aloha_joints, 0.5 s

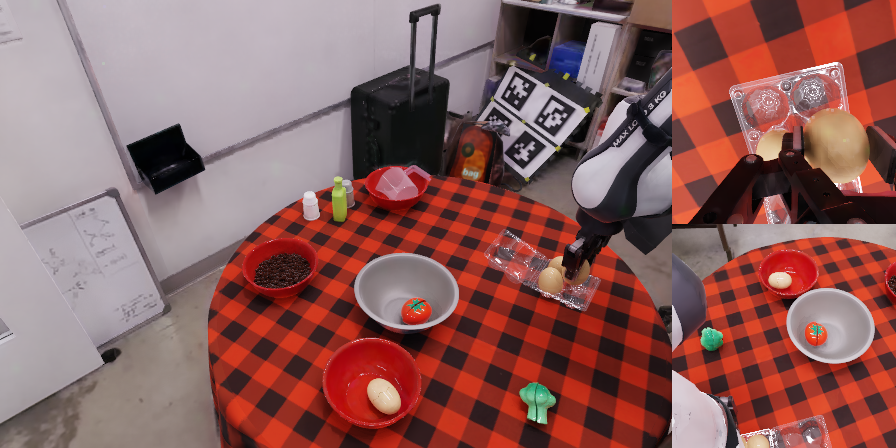R joints -21 31 -6 -133 11 166 -30, 452 -234 95, 3 0 -100, 12 99 0, 45. Camera 292 494 718, 59 -51 -62, -68 -73 -5
[-0.363, 0.543, -0.101, -2.329, 0.192, 2.890, -0.521, 0.54]

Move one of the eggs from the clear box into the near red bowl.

[-0.257, 0.444, -0.156, -2.380, 0.161, 2.814, -0.427, 0.06]
